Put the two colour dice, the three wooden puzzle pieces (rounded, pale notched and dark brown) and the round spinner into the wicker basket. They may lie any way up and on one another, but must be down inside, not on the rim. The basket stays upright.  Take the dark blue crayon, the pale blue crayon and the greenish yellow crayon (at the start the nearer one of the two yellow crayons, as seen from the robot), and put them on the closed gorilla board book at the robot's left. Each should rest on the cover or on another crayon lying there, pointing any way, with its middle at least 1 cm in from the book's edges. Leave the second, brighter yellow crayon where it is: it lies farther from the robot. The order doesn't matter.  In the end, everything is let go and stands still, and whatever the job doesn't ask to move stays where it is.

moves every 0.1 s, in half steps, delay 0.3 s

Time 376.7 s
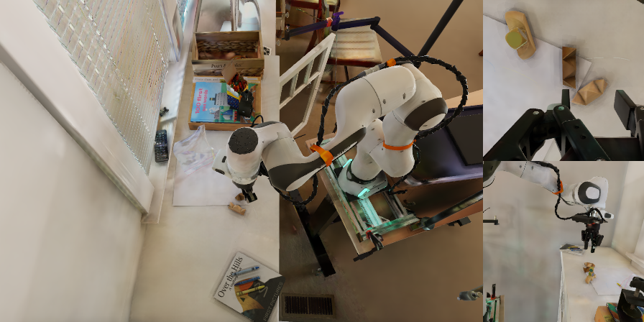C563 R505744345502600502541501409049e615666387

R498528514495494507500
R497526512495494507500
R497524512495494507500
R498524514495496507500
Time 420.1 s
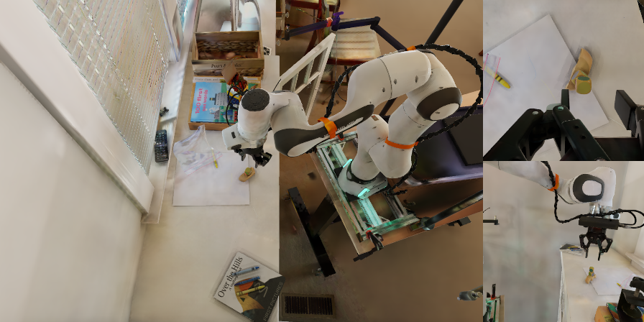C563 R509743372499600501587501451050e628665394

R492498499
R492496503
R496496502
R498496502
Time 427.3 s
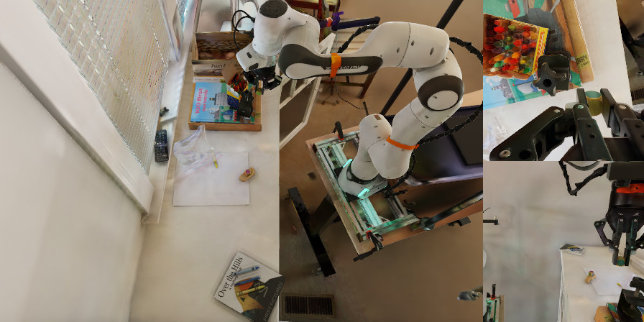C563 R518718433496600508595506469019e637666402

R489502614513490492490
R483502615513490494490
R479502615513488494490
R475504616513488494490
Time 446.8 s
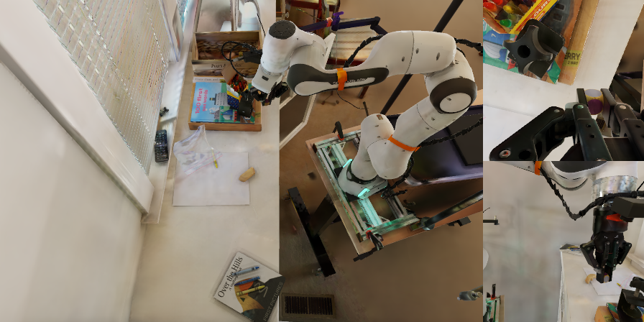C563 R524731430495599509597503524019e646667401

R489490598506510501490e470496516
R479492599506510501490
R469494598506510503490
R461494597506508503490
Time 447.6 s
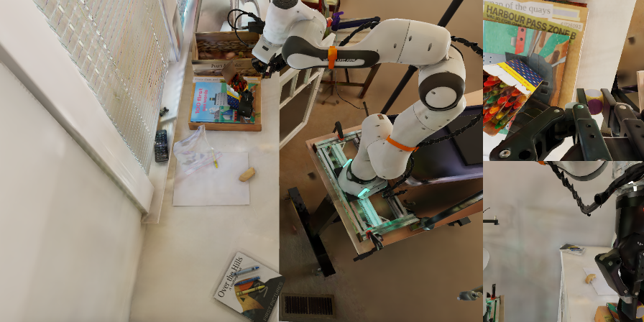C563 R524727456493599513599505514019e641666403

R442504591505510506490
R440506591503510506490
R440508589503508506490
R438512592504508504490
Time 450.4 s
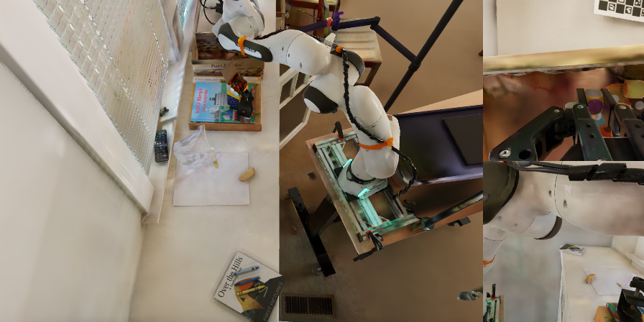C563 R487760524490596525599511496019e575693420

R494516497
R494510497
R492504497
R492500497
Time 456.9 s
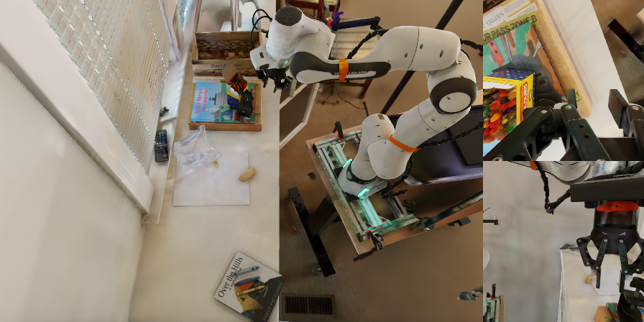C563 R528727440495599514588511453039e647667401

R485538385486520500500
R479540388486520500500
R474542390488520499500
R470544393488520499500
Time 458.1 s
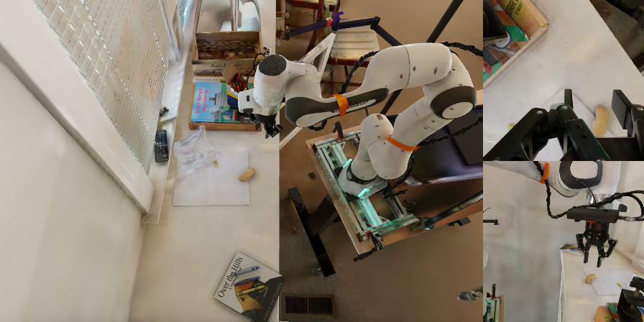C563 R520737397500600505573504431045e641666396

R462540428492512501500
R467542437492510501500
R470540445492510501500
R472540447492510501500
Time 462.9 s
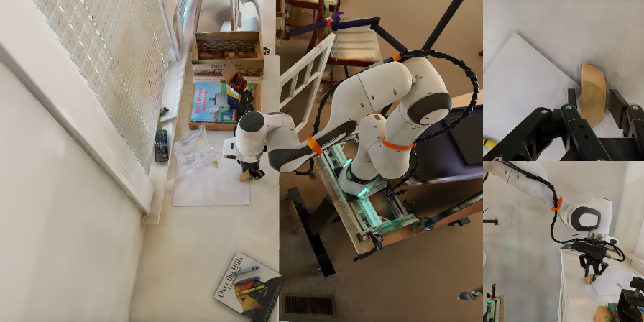C563 R509768372500600499567499426033e622665391

R500500500500500500478
R500500500500500500478
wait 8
R500482500
R500464500
R506436517
R514410535
R527400561502496500490
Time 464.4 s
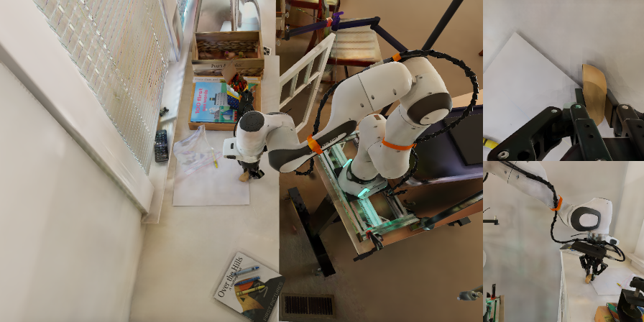C563 R508768372500600499567500426023e622665392

R535400581502492500490
R543414592502490502490
R545428596504488502490
R547438593504488502490
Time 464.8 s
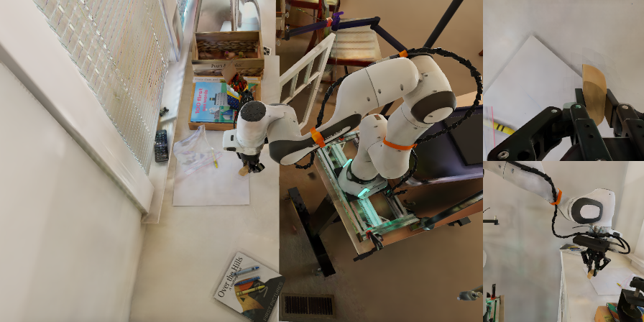C563 R508759376498600499568500427023e626665393

R549446593506488501490
R551452593506488501490
R551454595508486501490
R551456597508486501490
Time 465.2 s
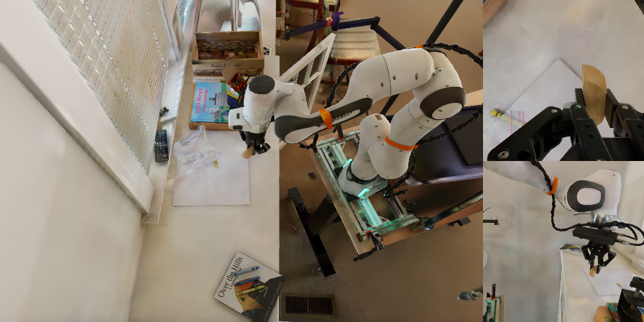C563 R511750387496600497571501430023e633665395

R553456597506484503490
R553458595506484503490
R553458595506484503490
R553460595506484503490
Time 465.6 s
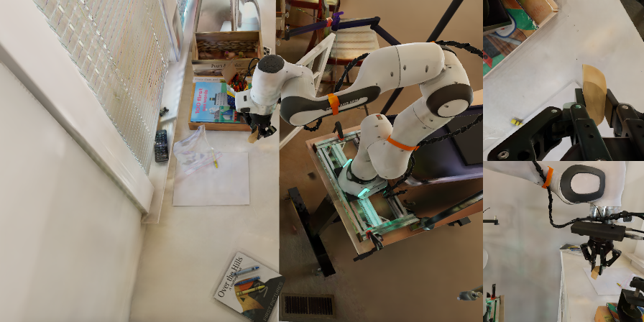C563 R515743400494600498575503434023e640665398

R551460595508484503490
R547464595508484503490
R545468598508484501490
R539472598506482501490
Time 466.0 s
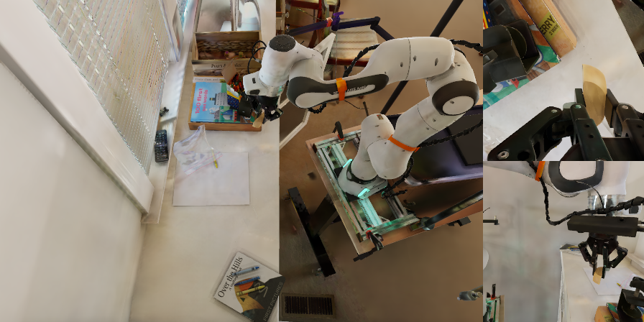C563 R520737415490599498581507441023e647667400

R532474603506482501490
R526474604506482501490
R516474607508484503490
R508476606508484503490
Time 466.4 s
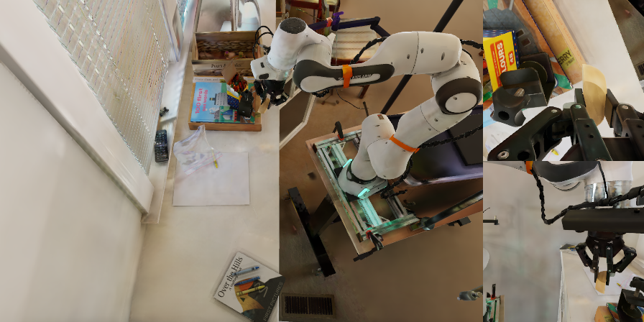C563 R524733429486599498585511449023e651668401

R498476607510484503490
R486478608510484503490
R472482608510484503490
R462484607510484503490
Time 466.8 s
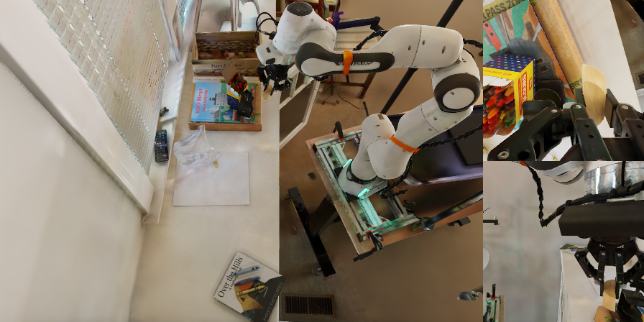C563 R527731443483598498589514456023e652668403

R449484602508482503490
R440484595508482503490
R436482594506484503490
R432484590506484501490
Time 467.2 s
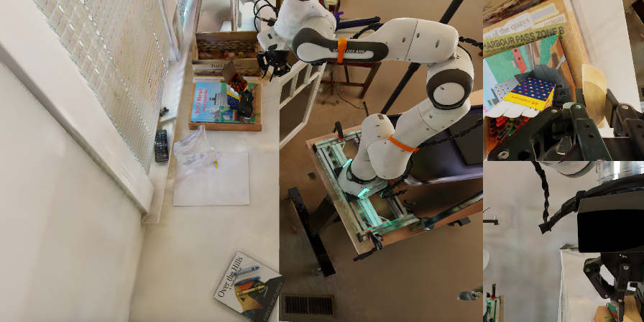C563 R525729458479598500592519465023e647668405

R430484590506486501490
R428484591508486501490
R426486591510486501490
R424488589510486501490
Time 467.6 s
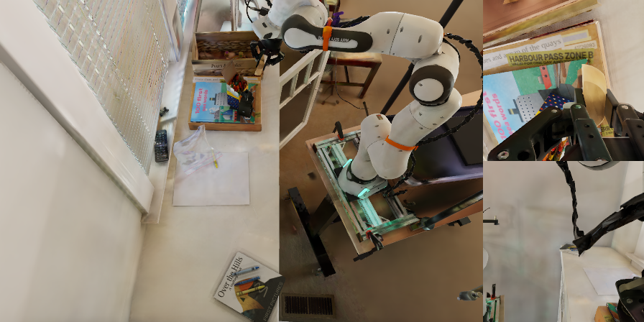C563 R518728470476597499594523473023e636666407

R422490589510486501490
R421496587510486499490
R423500585510488497490
R427506585509488495490
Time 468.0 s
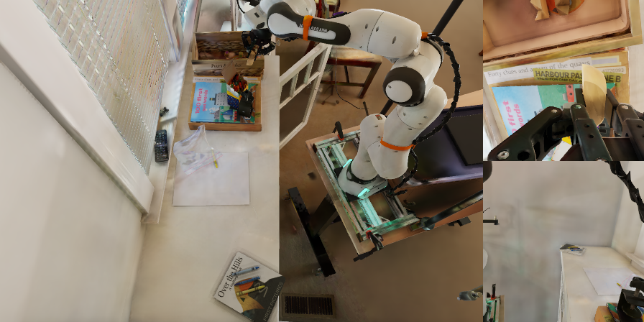C563 R509727482472596499594527481023e620667406

R427512581508488495490
R426518577506488495490
R425526569506490495490
R422534561504490496490
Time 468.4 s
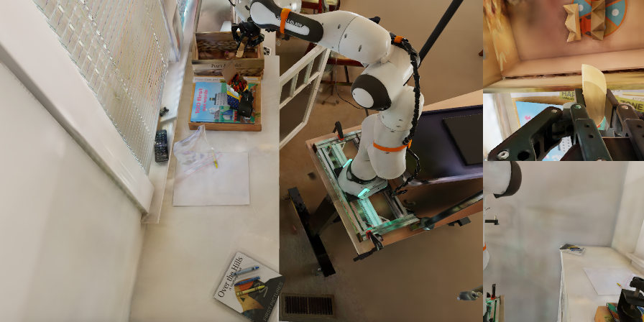C563 R498728494468595501594531487023e602671406

R423546551503492494490
R424552543501492494490
R429562534499494494490
R435568527499496494490
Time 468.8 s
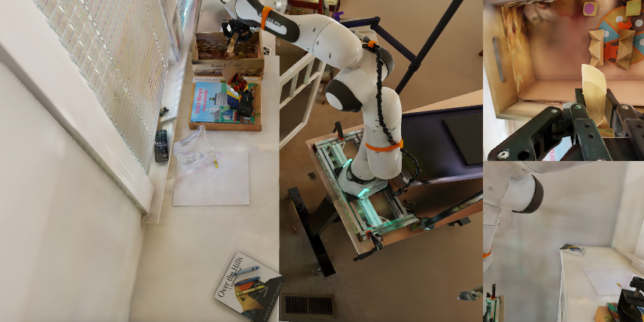C563 R489732503467594502594533492023e589678410

R444574518
R453570511
R463550508
R473540507
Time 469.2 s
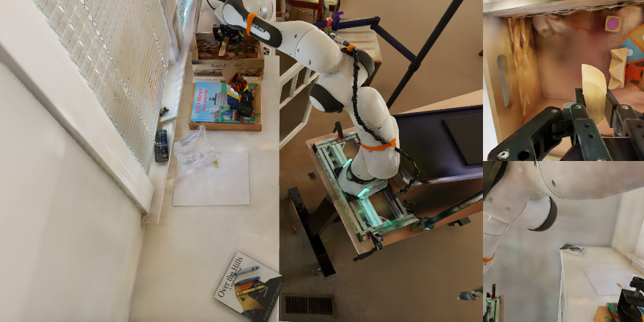C563 R479744509469595502595532494023e578689417

R480532504
R484528502
R488526499
R492524497
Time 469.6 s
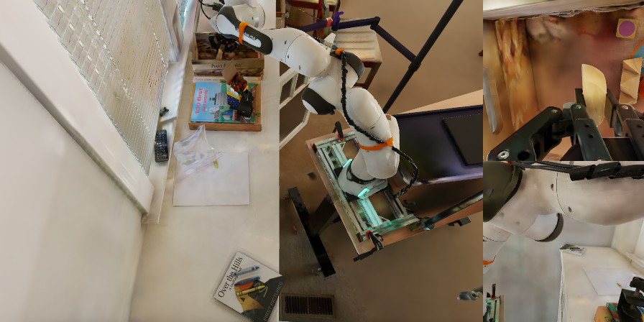C563 R475753510471596502595529495023e574694419

R494520497
R493518495
R493516495
R493516493
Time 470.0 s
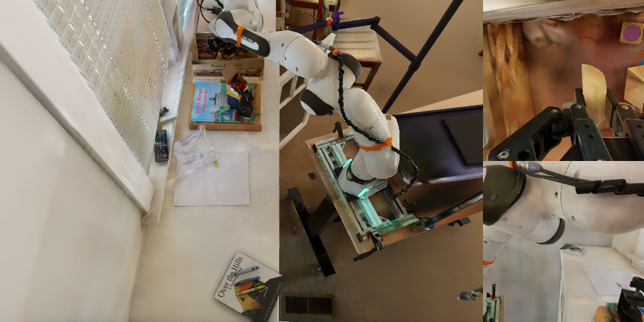C563 R474758511471596502596529495023e573695419

R493514493
R493510493
R493504493
R493500493
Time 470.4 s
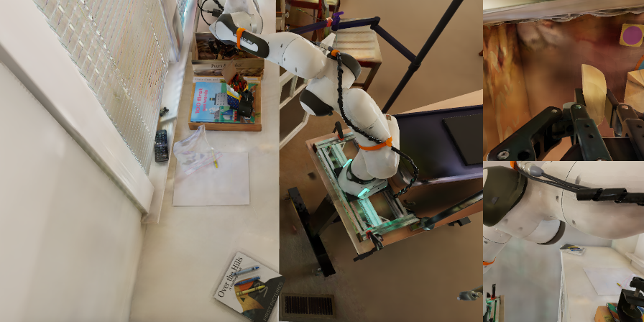C563 R474761511471596502595529495023e573696419

R491498493
R491498493
R493498493
R496496496
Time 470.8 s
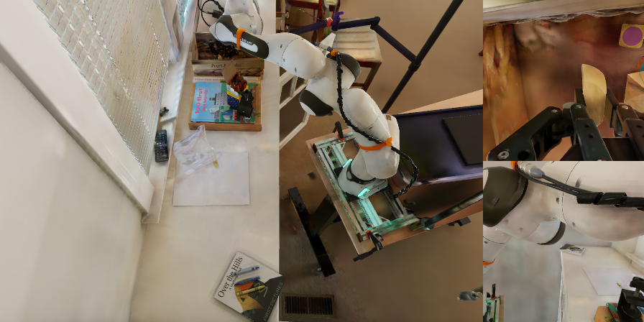C563 R474762511471596502595529495023e572696419

R498496498
R500496500
R500496500
R500496500
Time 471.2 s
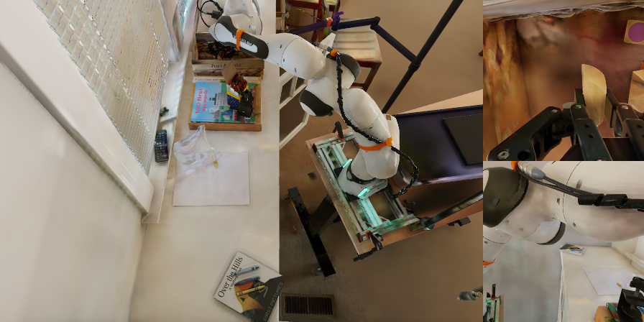C563 R473763511470595502595530495023e572696419

R500496500
R500496500
R500496498
R500496498
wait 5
R502502500500500500514
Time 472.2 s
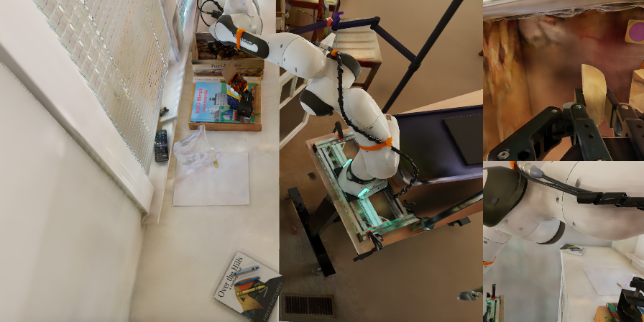C563 R473762511470595502595530495023e573695419

R502502500500500500512
R502502500500500500512
hold
hold
hold
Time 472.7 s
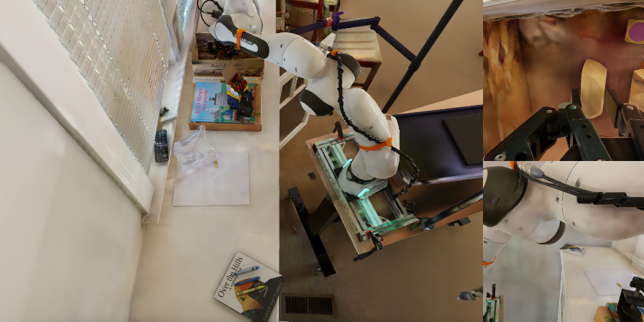C563 R473762511470595502595530495033e573695419

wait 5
R510470499
R518442498
R534398498
R548366497
R560346493498500496528
R562338493497502494528
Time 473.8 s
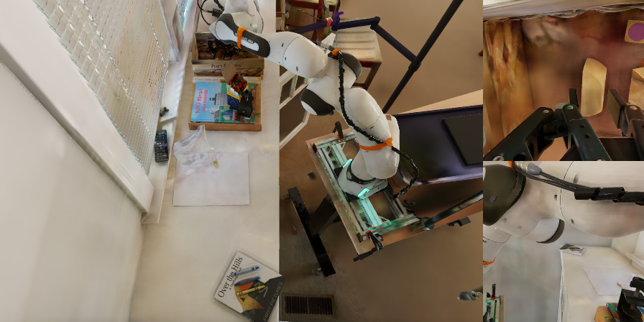C563 R473759511468595502595532495035e574694419

R558354495499502492540
R552372496499502492535
R540410499501504490531
R530440501501504490521
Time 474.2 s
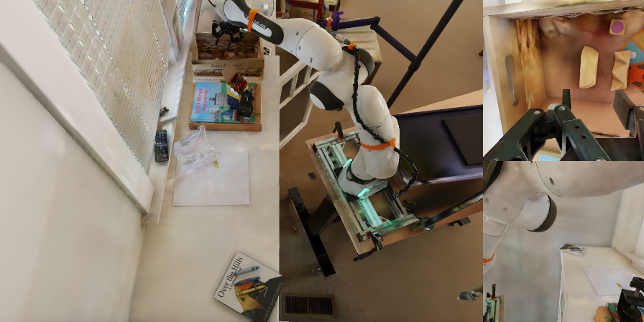C563 R480737510466594501594534496053e580688419

R518472502501504490511
R510492503501504490500
R508502503501504490500
R506506503501504490500
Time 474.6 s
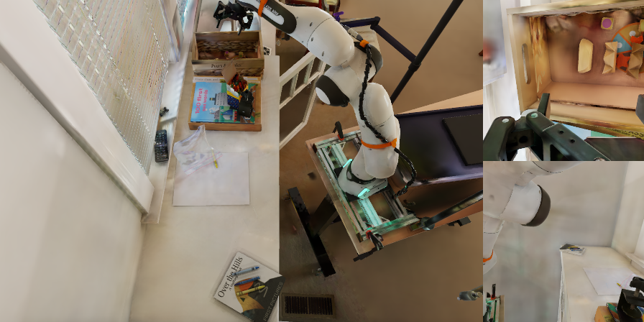C563 R485721509465594500594535496087e584685420

R506506503501504490500
R506506503501504490500
R503504506503504492500
R501504508503502494500
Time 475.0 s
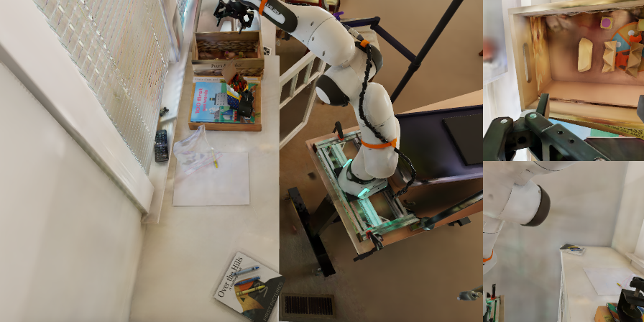C563 R486720509466594500594534496088e585685420

R499504506
R501502506
R500500504
hold
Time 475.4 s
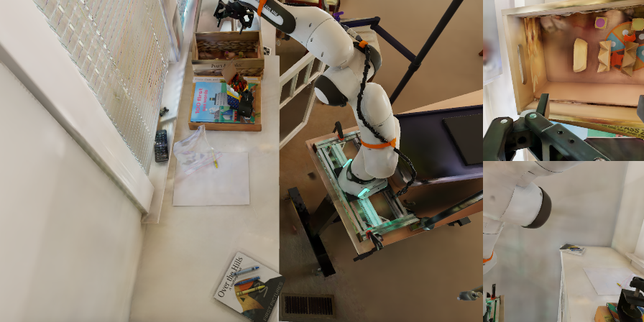C563 R487720509469595501595531495088e584686421

hold
hold
hold
hold
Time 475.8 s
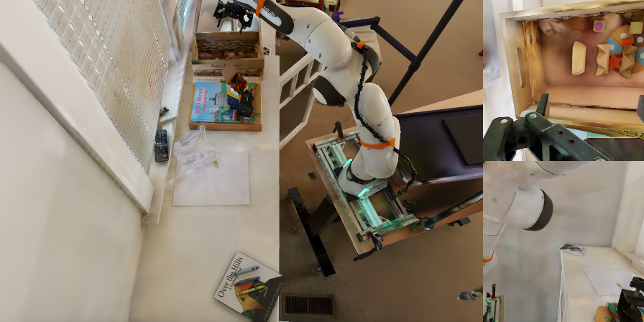C563 R486721510470595502595530495088e583687421

hold
hold
hold
hold
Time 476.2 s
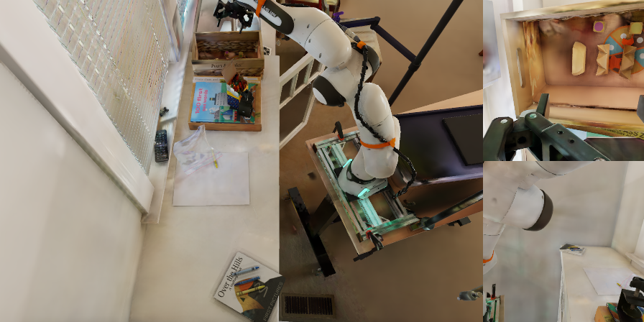C563 R487721510470595502595530495088e583687421

hold
hold
hold
hold
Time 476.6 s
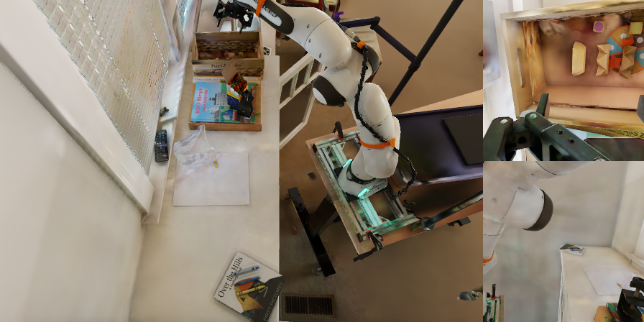C563 R487721510470595502595530495088e583687421

hold
hold
hold
hold
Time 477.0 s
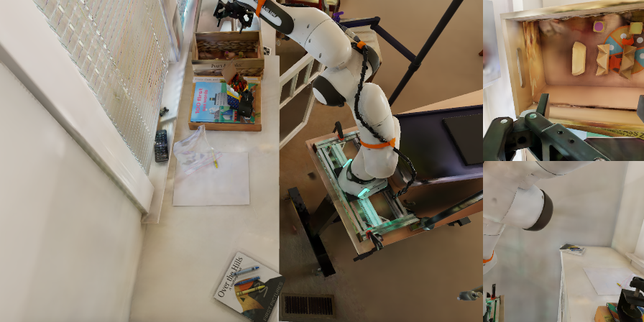C563 R487721510470595502595530495088e583687421

done
